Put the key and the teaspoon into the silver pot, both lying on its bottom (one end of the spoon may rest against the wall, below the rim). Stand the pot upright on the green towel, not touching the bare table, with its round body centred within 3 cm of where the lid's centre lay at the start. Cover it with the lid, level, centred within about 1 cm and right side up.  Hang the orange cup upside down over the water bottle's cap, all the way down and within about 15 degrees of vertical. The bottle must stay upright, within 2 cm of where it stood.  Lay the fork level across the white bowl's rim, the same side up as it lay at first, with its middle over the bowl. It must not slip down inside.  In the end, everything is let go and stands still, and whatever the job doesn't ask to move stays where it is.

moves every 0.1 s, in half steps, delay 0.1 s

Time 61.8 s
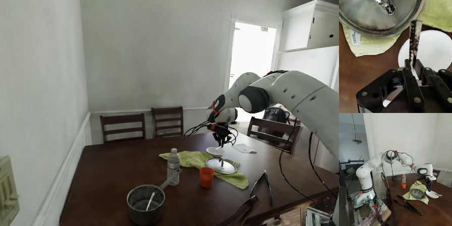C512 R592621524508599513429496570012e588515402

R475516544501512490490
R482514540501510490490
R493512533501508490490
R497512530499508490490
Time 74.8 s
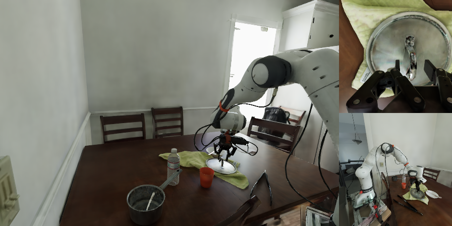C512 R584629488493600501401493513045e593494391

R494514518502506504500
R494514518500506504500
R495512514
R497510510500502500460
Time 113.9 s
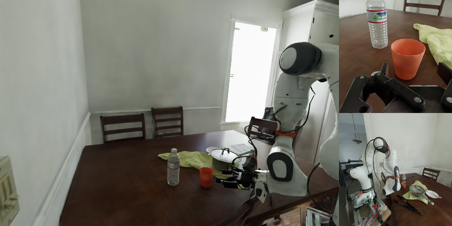C512 R559624438421525556558499582084e617488390

R448538537
R454538536
R461538532
R467534527
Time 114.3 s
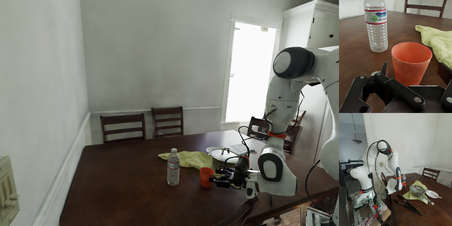C512 R553626442421524556557499582084e613491393

R474530523
R476526522
R478524520
R478524518
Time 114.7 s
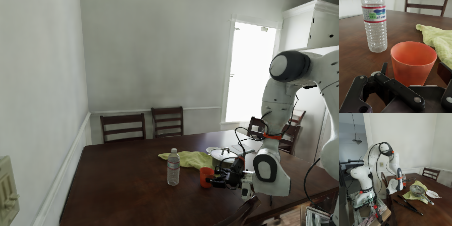C512 R549629445420524556557500582084e612494395

R478522518
R478522518
R482520514
R487518511
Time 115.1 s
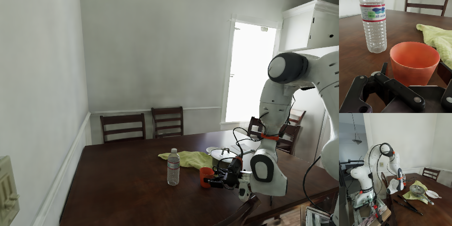C512 R547630446420524556557499582084e611495396

R489516509
R491514507
R493510507
R497506506
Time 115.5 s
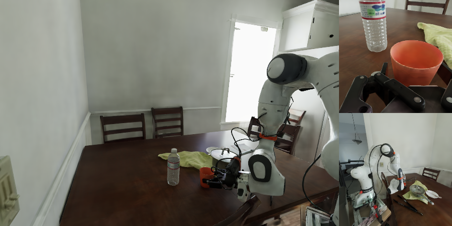C512 R546631447420525555557499582084e611496397

R502504504498500500460
R504502502498502500460
R504500500498502500460
R504498500500502502460
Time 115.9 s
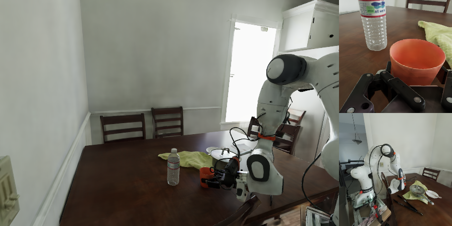C512 R546632447420526555557499582071e610496397

R502498500500500500460
R502498500500500500460
R500498498500500500460
hold
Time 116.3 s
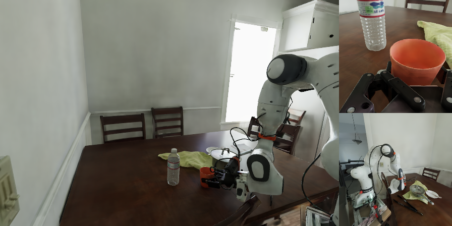C512 R546632448421526555557500582070e611496397

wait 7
R502496498
R502494498
R502462498
R502432498
R496400504513500495490
R493378505525500488490
R489388505538498484490
R486406501546496479490
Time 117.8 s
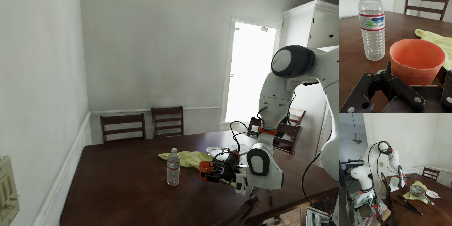C512 R545622450421524557557493582070e611490392

R482428498551496477490
R480440500553496477490
R478444504554496479490
R477444506556498480490
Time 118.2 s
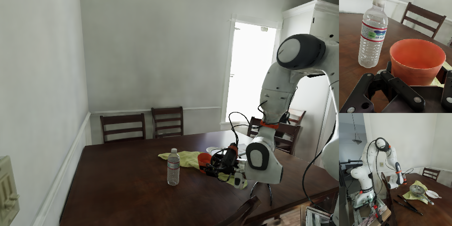C512 R542613451423519561553467578070e609484385

R479442508556498480490
R479442508556498480490
R479440508556496480490
R481440508558496480490
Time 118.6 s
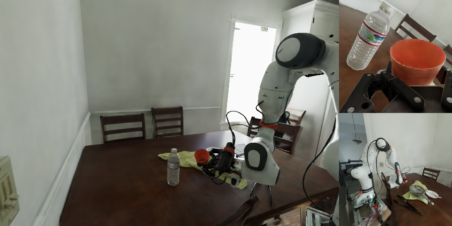C512 R539607452424511563547443567070e607484384

R481440510559498478490
R481440510559498478490
R479440510556498480490e493494491
R477440510556498480490e495496493
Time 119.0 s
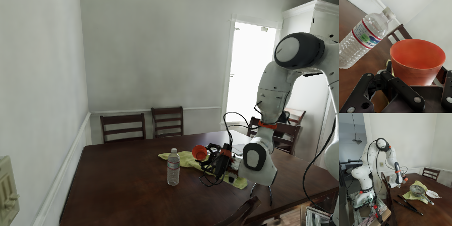C512 R536601453423503564538422549070e605483384

R477442514558498480490
R475442514558496480490
R471444513558496480490
R467448513558494480490
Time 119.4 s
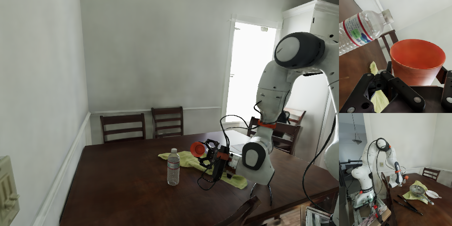C512 R534594455423495564528408526070e605483384

R465450511558492480490
R465454511559492478490
R465458511559492478490
R463462508558492480490
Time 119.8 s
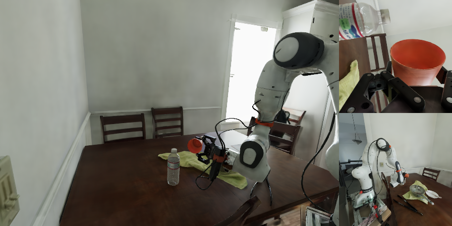C512 R530588457421487560517401501070e604483383

R461464508558492480490
R461470508558492480490
R459474508558492480490
R457478508558492480490
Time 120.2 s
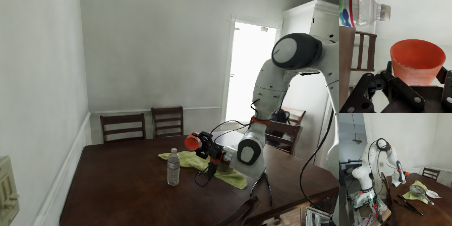C512 R526583458418481554505403475070e603484383

R453482507558492480490
R451484505558492480490
R449488505558492480490
R447492503558492480490
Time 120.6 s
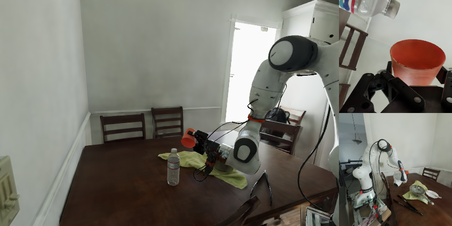C512 R521580459415478548495413451070e601485384

R446496501558492480490
R446498499560492480490
R446500495560492480490
R449500491560492480490
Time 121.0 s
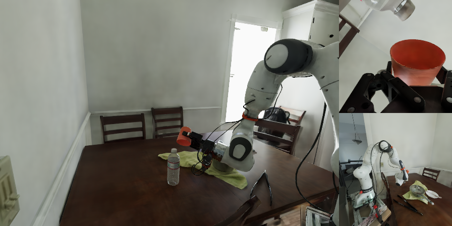C512 R514579459412477540486430430070e598487385

R451502487560490480490
R453502483558490480490
R456502479558490480490
R458502476559492478490
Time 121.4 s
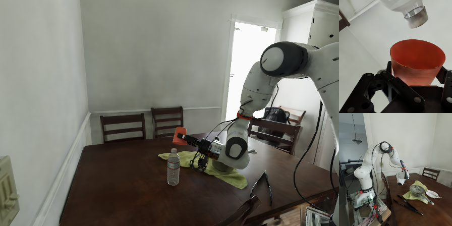C512 R509579457408477532481453414070e595489386

R468502481544492484490
R470504481540492484490
R474504481538492484490
R476504481536494484490
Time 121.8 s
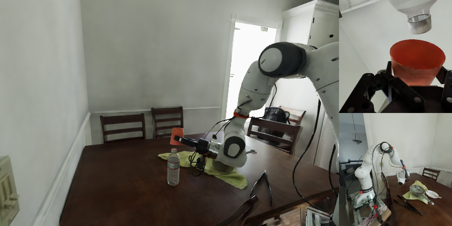C512 R505579454406478526480473406070e593489385

R479502486527494489490
R480500484525494488490
R482498482527494489490e472496479
R482496482527494489490e468496477
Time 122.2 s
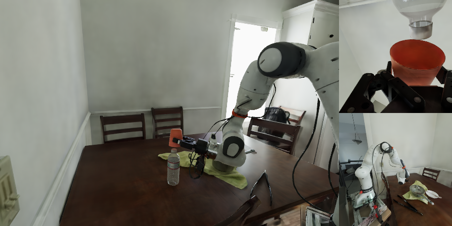C512 R503581452405480524479485403070e592489385

R482494482525492490490
R482488480523494492490
R487484487519494496490
R491484491514494497490
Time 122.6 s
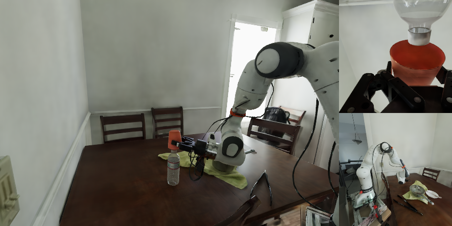C512 R501582450404483521479495402070e589489383

R495484493510496497490
R495484493508496499490
R495484493508494499490
R493484491508494499490
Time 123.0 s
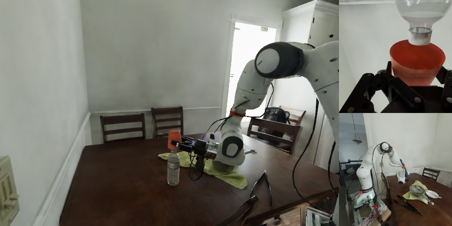C512 R501582450404483521479497402070e588489382

R495486491506494499490
R495488493
R498494496
hold
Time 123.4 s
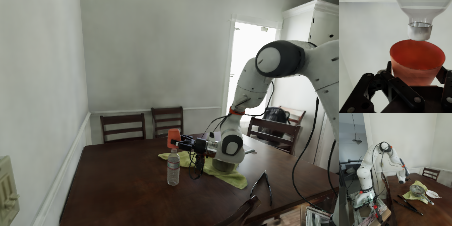C512 R500580449403483518482500402070e588488381

hold
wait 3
R502526500
R502548500
R502572502
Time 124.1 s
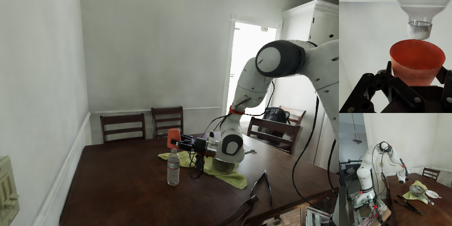C512 R501580449403484518482500402070e588488382

R502586504e452564537
R501590508e444574537
R497586512
R491570513
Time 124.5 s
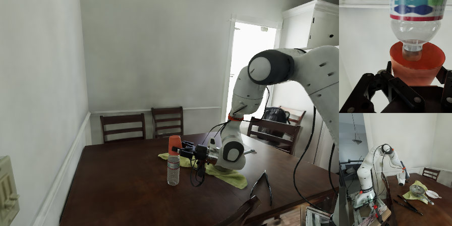C512 R502590448403484517483499402070e584494385

R489558513
R492548515e449552507
R495544514e444550498
R495540512
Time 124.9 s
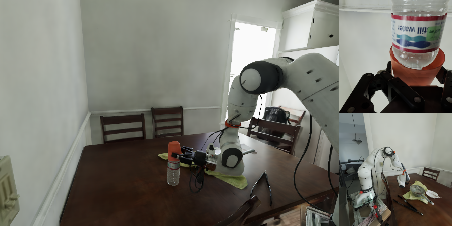C512 R502598448403484517483500401070e579500388

R493538509
R495532512
R499528514e455542491
R501528514e447544485
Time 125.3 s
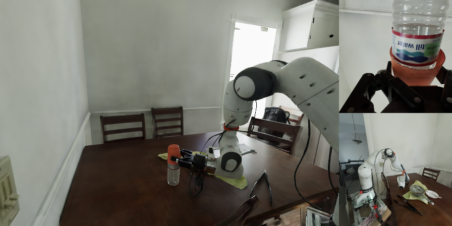C512 R501601448403484517483502401070e574504387

R497530510
R493526507
R495520510
R499514512496502504490
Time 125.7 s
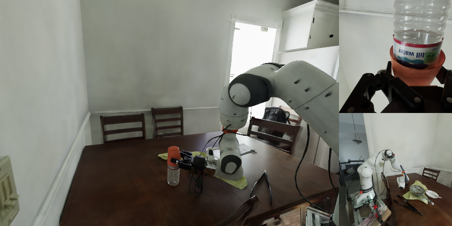C512 R501604448403484517483502402070e569507385

R501510514496504504490
R501510512496504504490
R499510508
R497508506496500502514
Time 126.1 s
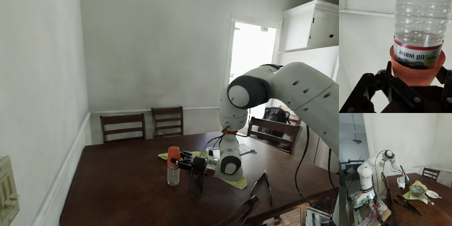C512 R501604449403483518482501402070e568509385

R500506504498500500514
R500502502498500500514
R502500502500500500509
hold
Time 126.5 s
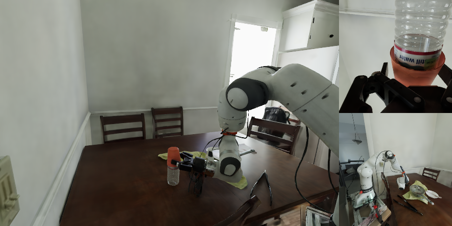C512 R501606449403483518482500402084e567510385

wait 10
R504490498
R510482497
R523460494e495470471
R533440489e496454459
R542424484
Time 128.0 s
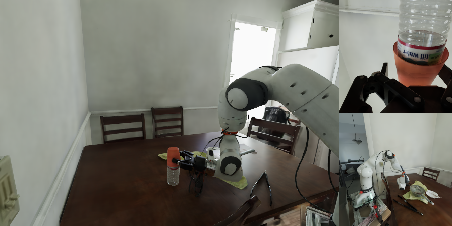C512 R503604450403482517482501402084e567509385

R544414480
R549410477
R551410473e527418448
R541432476e521436456
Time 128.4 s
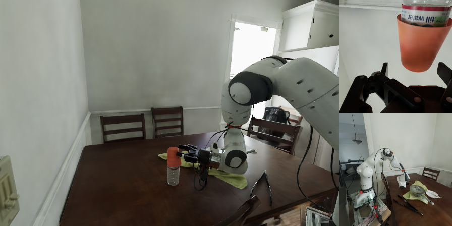C512 R508594450403482517483502401084e567503380

R525456474
R511480475
R506492477
R508494483
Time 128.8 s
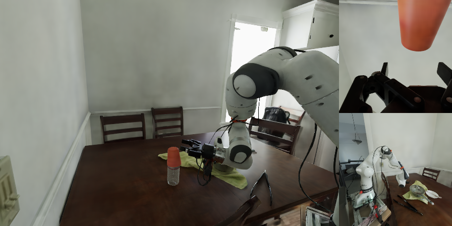C512 R511587449403482517482501402084e569498376

R507494487
R507492489
R505490492
R502492496
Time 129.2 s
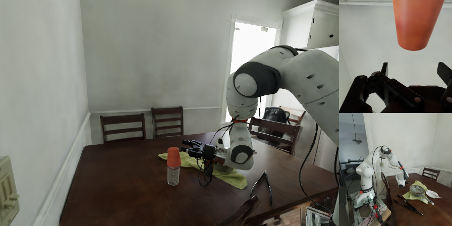C512 R512587448403483518482500402084e569497375

hold
hold
R498506502
R498508502
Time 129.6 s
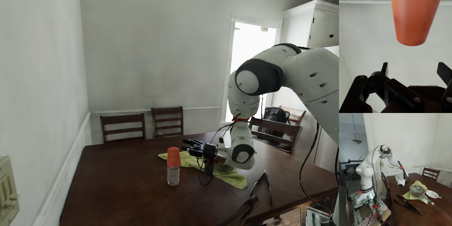C512 R512586447403482518482500402084e570496375

R498508502
R498508502
R498506502
R498504502
R498504502
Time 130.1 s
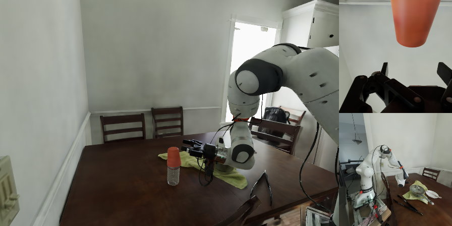C512 R512586447403483518482499402084e570496375

hold
hold
hold
hold
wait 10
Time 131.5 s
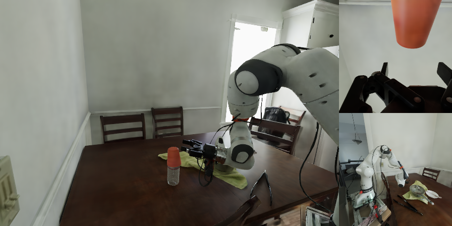C512 R512587447403483518482500402084e570496375

hold
hold
hold
hold
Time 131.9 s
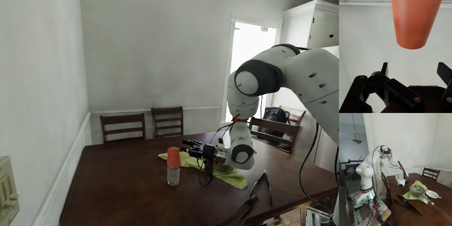C512 R512587447403483518482500402084e570496375

done
